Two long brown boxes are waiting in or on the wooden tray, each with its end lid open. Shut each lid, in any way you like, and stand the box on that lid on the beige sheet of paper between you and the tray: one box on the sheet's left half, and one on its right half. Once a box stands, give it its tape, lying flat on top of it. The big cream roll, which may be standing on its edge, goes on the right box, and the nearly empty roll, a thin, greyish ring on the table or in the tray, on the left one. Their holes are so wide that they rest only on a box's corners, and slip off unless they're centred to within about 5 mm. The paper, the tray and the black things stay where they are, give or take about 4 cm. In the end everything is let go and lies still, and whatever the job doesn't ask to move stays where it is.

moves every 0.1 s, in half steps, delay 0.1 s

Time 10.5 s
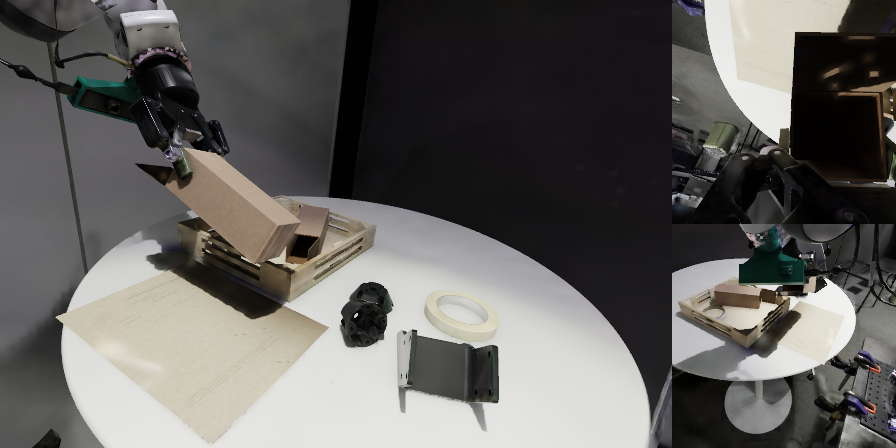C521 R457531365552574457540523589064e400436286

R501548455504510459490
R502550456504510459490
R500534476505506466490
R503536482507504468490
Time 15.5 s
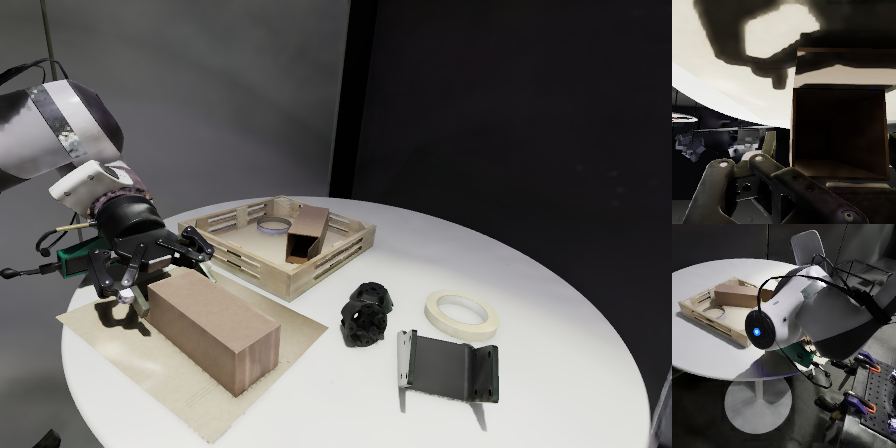C521 R458566344571547448559500581084e403443302

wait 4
R492488507
R485476513
R470456523
R455436528
R453414522501502507500
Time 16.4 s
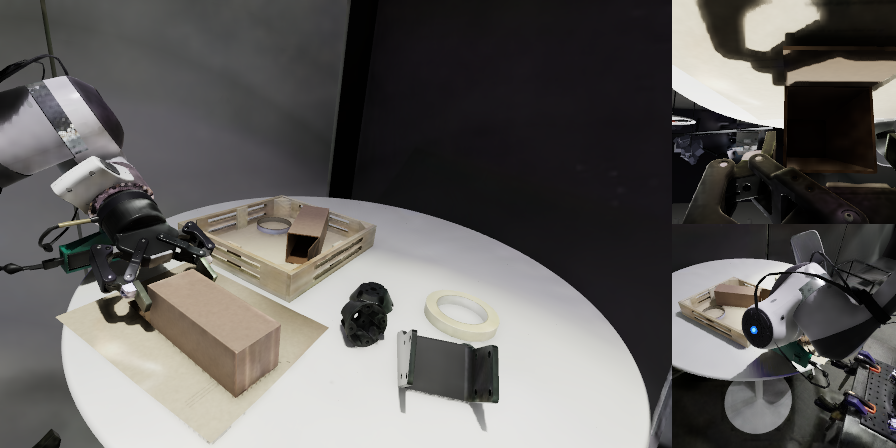C521 R457564347571548449559499581084e403443301

R452398515505502515500
R470386496512502526500
R487378479520504536500
R500376466525504542500
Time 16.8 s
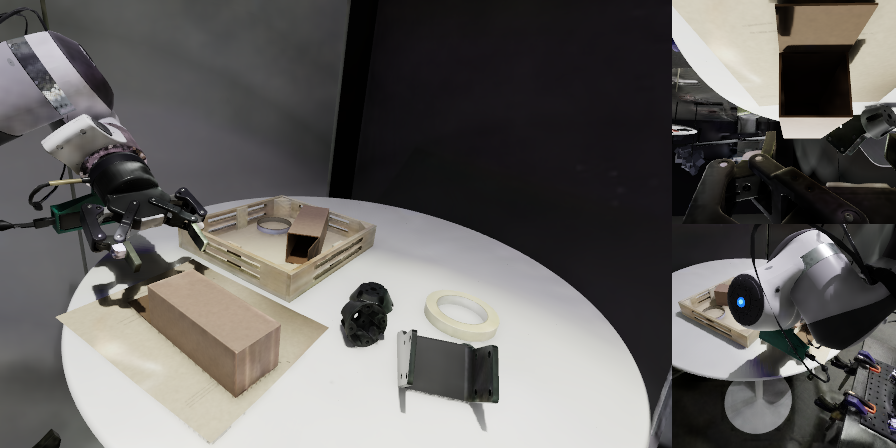C521 R452555351569553451559498581084e400440295

R506382458531502545500
R508392454533500548500
R503404455533498548500
R502424456533498548500
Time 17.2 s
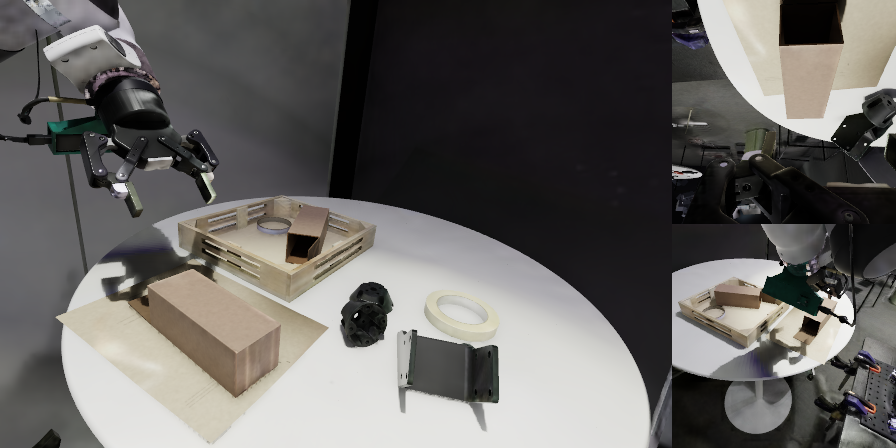C521 R456535349553574459563498578084e395433272

R500442460533496548500
R501468465533496548500
R502486469533496548500
R503508473533496548500
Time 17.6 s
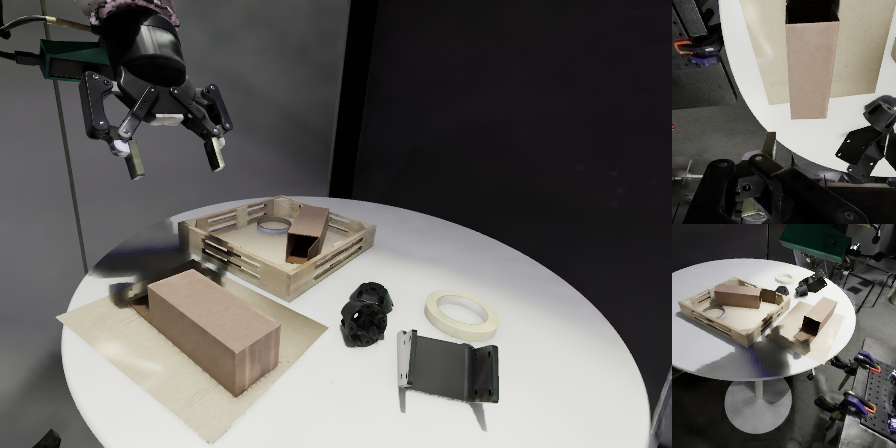C521 R459525344535590473564499577084e392432256

R505524475535494547500e510508438
R505546478535494547500e516506452
R503560479535492547500
R501576483535492547500
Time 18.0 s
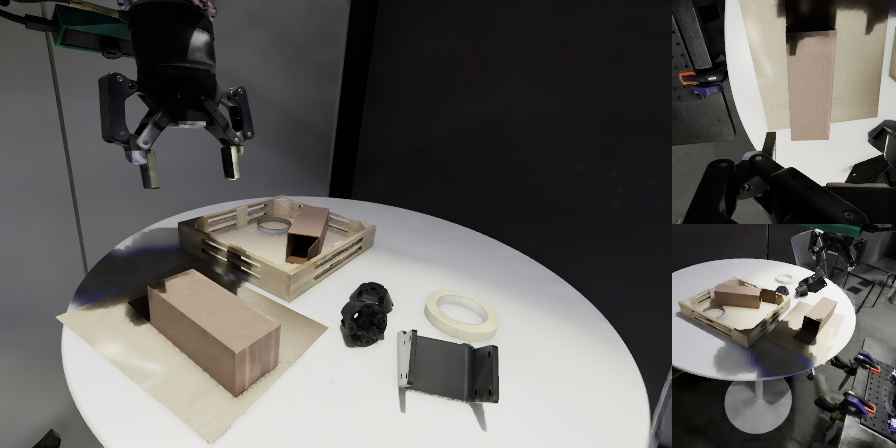C521 R464528340514598489564499577084e393433249

R500586487535492547500
R493564495524492534500
R494564500522492531500
R494558505520492530500
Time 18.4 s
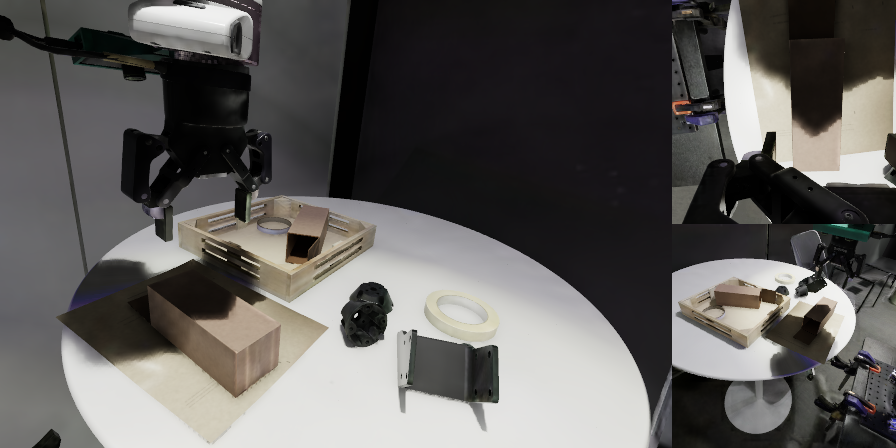C521 R467538337495600505563500578084e397433248

R495558507520494530500
R495544507517494523500
R495538507514496519500
R492534509513496518500
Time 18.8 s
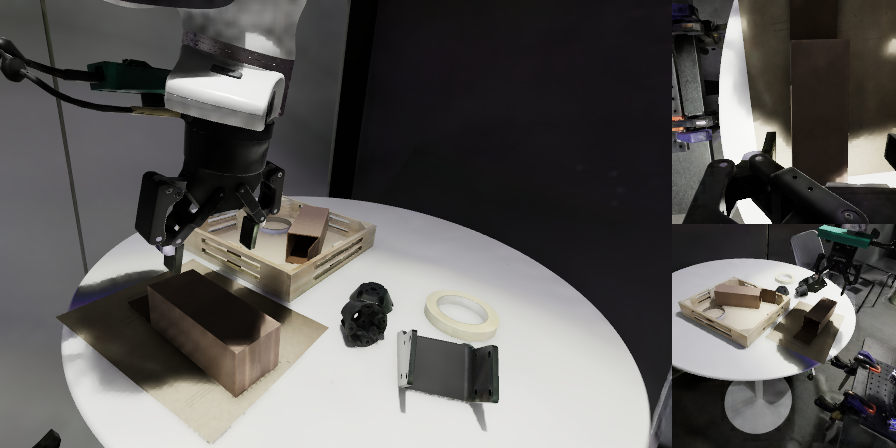C521 R469545336483598513561500579084e401433251

R492530509513496518500
R494528508510496515500
R497524508509496513500
R496520511509496513500
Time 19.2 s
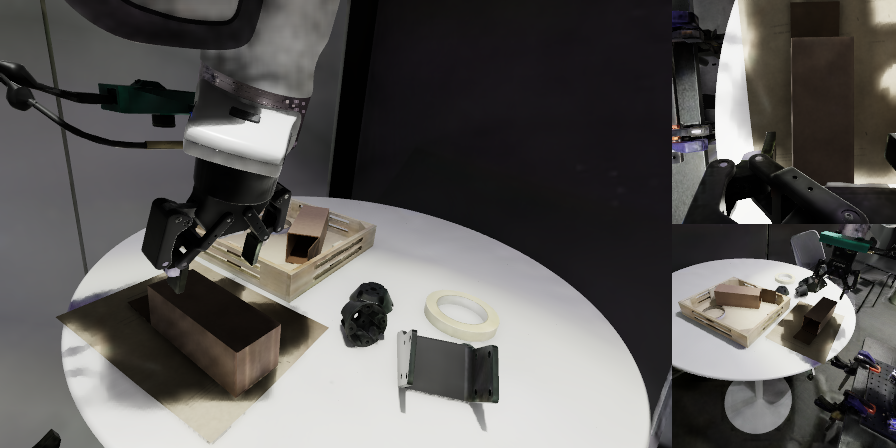C521 R469550335476595518561500579084e403433253

R498518513510496512500
R499518511510496512500
R498512513508496509500
R496508514504496507500
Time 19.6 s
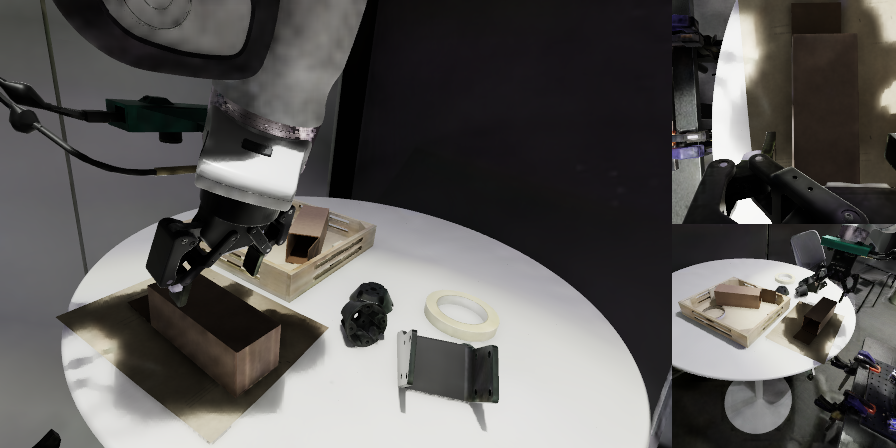C521 R469552334472594521561500579084e405433256

R495502515502496506500
R493498516502496506500
R492498515504496505500
R492496512504496505500
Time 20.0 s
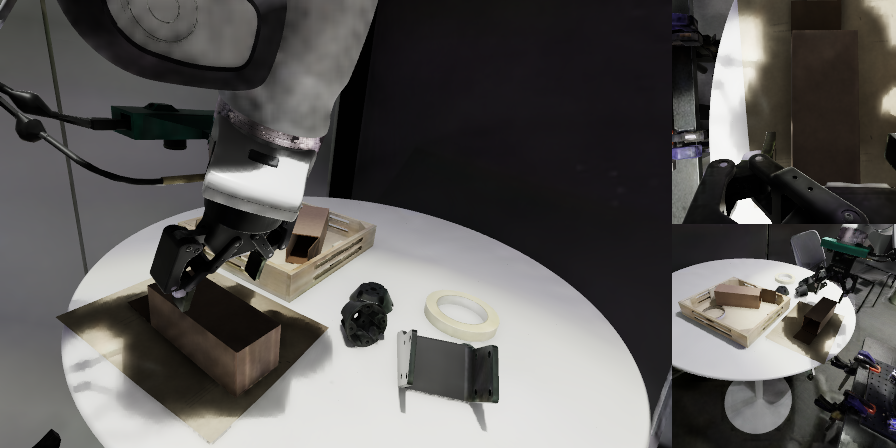C521 R470554335471593522560500580084e406433257

R492498509
R494498505
R494498502
R497498500
